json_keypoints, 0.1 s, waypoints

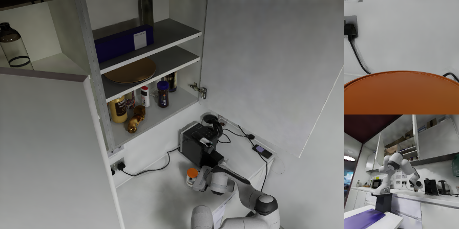R 389 -327 105, 90 39 -18, 39 -92 -1, 72. Camera -359 496 1584, 58 -49 -64, -65 -76 0
{"arm": {"points": [280.5, -373.7, 127.2, 371.1, -285.1, 106.0, 407.0, -369.8, 104.9]}}

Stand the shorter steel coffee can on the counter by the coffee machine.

{"arm": {"points": [285.1, -375.4, 105.0, 377.2, -290.4, 83.5, 410.3, -368.0, 83.8]}}
